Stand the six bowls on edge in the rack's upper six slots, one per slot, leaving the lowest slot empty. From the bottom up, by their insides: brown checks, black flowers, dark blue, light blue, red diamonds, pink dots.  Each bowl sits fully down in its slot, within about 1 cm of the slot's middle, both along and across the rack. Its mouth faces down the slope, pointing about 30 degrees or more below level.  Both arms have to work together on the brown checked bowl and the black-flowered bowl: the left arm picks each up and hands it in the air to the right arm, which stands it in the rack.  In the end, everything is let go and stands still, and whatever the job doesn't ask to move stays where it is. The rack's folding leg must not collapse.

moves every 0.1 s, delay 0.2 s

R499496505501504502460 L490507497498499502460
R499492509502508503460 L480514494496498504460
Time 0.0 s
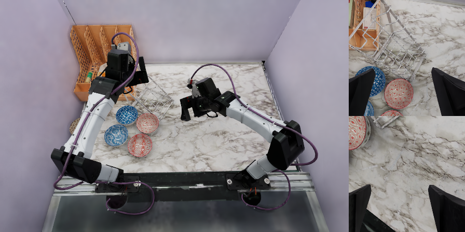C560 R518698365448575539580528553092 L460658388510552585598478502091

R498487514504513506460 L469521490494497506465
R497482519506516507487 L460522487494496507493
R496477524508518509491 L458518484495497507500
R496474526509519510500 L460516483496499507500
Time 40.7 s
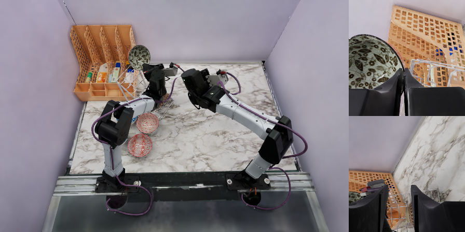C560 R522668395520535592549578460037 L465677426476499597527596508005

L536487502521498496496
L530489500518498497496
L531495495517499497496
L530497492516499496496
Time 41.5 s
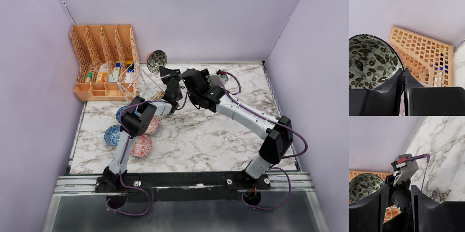C560 R522668395520535592549578460037 L484686430477482596524594524005

L533502481513499491496
L528501483511500492496
L530503479509500492496
L530502476507500491496
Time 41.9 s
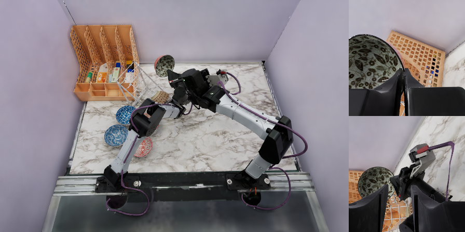C560 R522668395519535592549578460037 L493690428477477595526592529005

L534502474507499490496
L528502477506500491496
L531500474504500491496
L530499472502499490496
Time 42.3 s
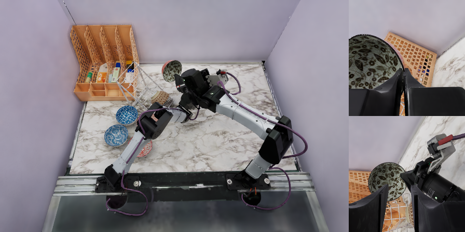C560 R522668395519535592549578460037 L504694423478474594531590532005

L532495470501499488496
L528496474501499490496
L526496475499500491496
L521498479497500492496
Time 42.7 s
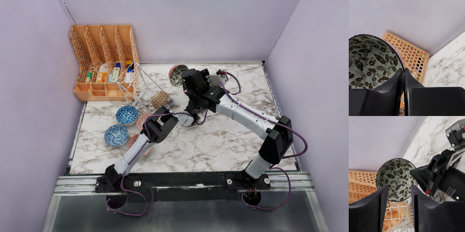C560 R522668395519535592549578460037 L514694417476475594538587533005

L517499482496499493496
L516496484497500493496
L515490485499500493496
L514488486500501493496
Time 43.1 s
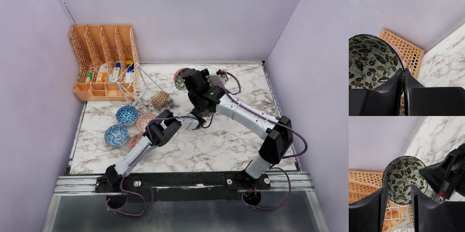C560 R522668395519535592549578460037 L519694412474480594541586530005

L513487487500501493496
L512486488500501493496
L511484488501501493496
L511481488501501492496
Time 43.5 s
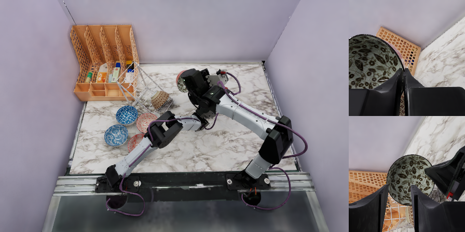C560 R522668395519535592549578460037 L523695409473483595543586527005

L510480489502501492496
L508480491503501493496
L506479493503501493496
L505480494503501494496
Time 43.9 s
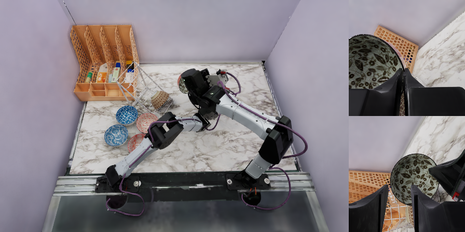C560 R522668395519535592549578460037 L524696407473486595544586526005

L504482494503501494496
L504481494503501494496
L504482494503501494496
L503483495503501495496
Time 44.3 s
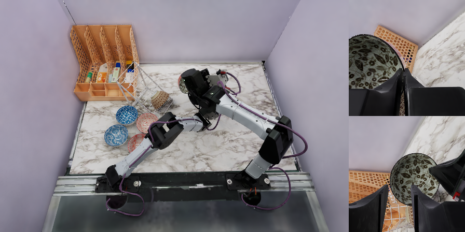C560 R522668395519535592549578460037 L525695407473486595545586526005

L501485497503501496496
L499489499502500497496
L498495501
hold
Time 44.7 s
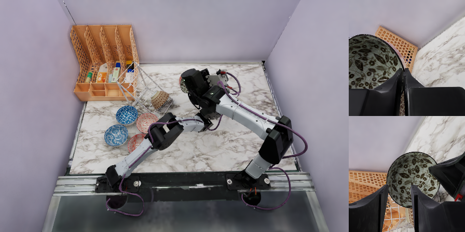C560 R522668395519535592549578460037 L526691406473485595548583527005

L499503501
L499504501
L499504501
L499504501
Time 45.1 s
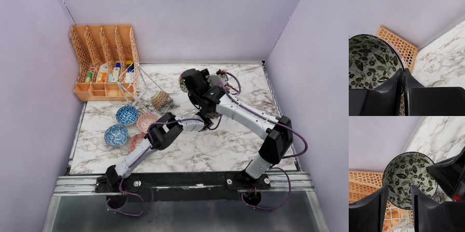C560 R522668395519535592549578460037 L526690406473484595550582528005

L499504501
L500504500
L500504500
L500504500
L500504500
L500504500
L500504500
L500504500
L500504500
L500504500
R497495505501501500504 L500504500
R494489510501503500500 L500504500
R490490516501503500500 L500504500
R489494519501503500500 L500503500
